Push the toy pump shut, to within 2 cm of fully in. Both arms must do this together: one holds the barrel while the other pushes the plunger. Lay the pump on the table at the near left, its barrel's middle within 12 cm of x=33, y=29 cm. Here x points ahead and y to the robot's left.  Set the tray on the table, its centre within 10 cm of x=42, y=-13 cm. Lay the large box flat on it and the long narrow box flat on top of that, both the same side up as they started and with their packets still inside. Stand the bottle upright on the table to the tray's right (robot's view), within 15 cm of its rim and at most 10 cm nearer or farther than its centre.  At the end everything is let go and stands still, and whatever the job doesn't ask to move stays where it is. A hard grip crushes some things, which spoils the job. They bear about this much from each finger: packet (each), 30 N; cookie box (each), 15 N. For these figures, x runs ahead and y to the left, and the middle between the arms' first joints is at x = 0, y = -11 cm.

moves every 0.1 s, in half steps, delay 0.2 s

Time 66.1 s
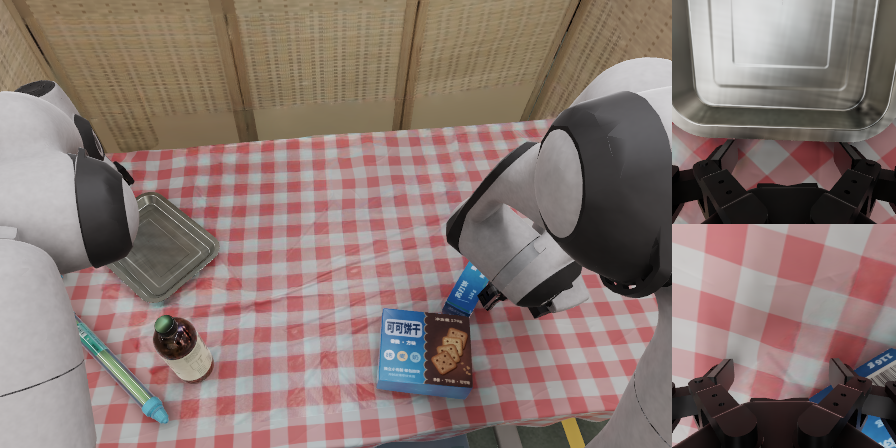C554 R583709353500600509407503464085e559553296 L376710401499600500440499420085e425589310

R465502540494500501500 L547490417502472500500
R470508540492502501500 L549492418504470501500
R480512532492502499500 L539494431504474501500
R482512532492502499500 L550496428504474501500
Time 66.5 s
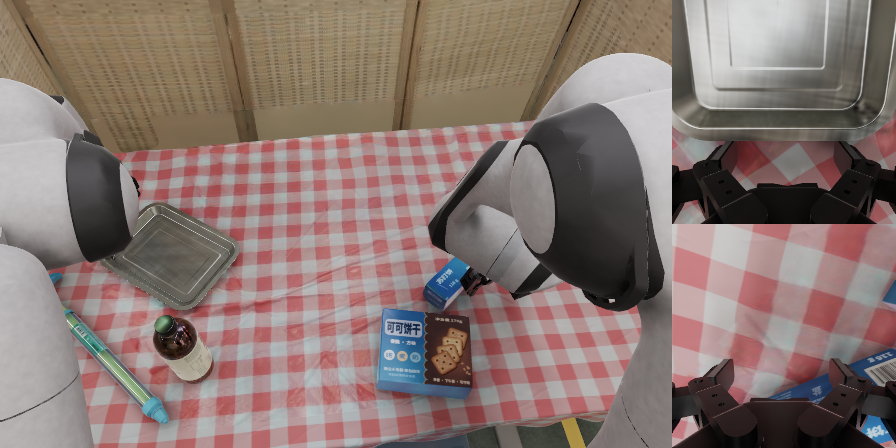C554 R576707360499600507407502464085e555553295 L384709391500600498452499412085e429579306

R482514528492500499500 L556494427504470501500
R487512521492500501500 L547494438504476503500
R492512513 L555494437504476503500
R497510508 L561494435504474503500
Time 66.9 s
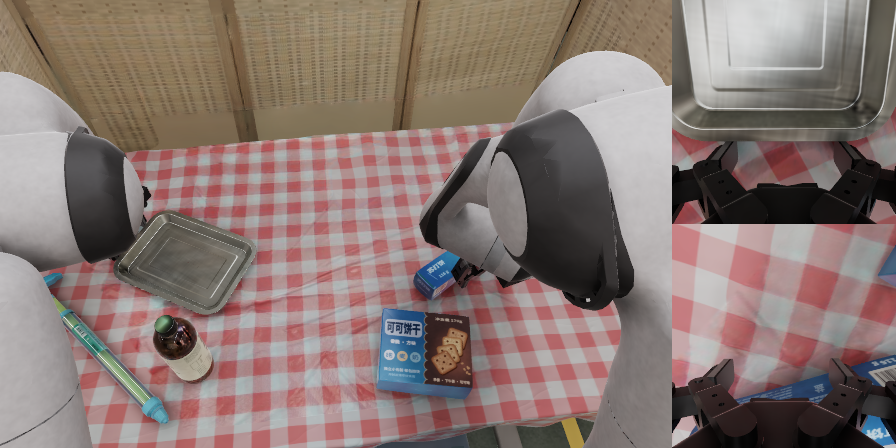C554 R573707364500600505407502464085e552554296 L391709383500600499463499407085e433573303

R499508504 L549494446504478501500
R500508502 L558494445504480501500
R500508502 L564492446504480501500
R500508502 L548492454504482503500
